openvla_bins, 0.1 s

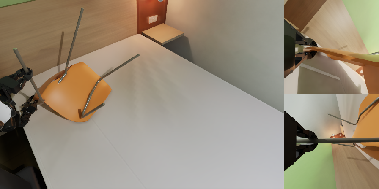R -629 -130 872, 33 -69 64, -89 -46 -3, 14. L -896 27 1300, -14 -72 68, 67 44 60, 14. Camera 1042, 0 -68 -73

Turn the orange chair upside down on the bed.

128 128 128 128 128 128 0 128 128 128 128 128 128 0
